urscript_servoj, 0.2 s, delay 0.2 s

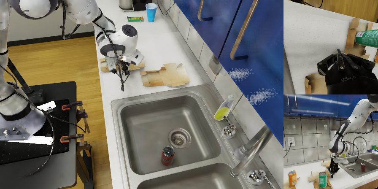R joints -1 31 22 -128 15 156 -2, 485 244 19, -10 28 -96, -7 96 29, 0. Camera 407 -573 789, 14 62 -77, 97 -22 0
servoj([-0.0150, 0.5344, 0.3914, -2.2301, 0.2576, 2.7142, -0.0360])
rq_move(255)

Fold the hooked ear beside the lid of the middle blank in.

servoj([0.1542, 0.5253, 0.2898, -2.1536, 0.1405, 2.6379, 0.1528])
